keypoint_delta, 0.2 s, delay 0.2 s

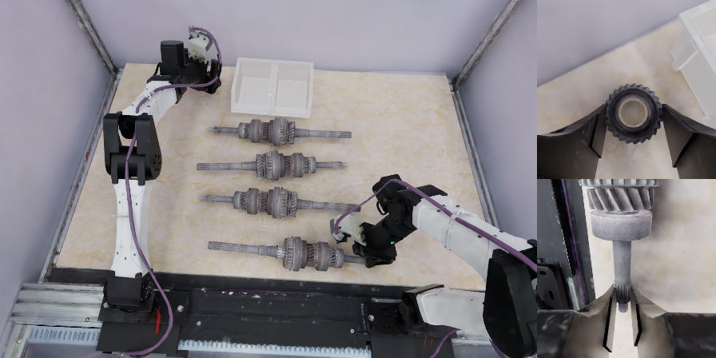R 245 814 199, -41 89 -22, 4 25 97, 17. L -187 785 771, 41 49 77, 89 -1 -47, 67. Camera 840, 0 89 46, 100 0 0

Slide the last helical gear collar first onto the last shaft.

R498498499502504515501496482 L484448464497478511530470503
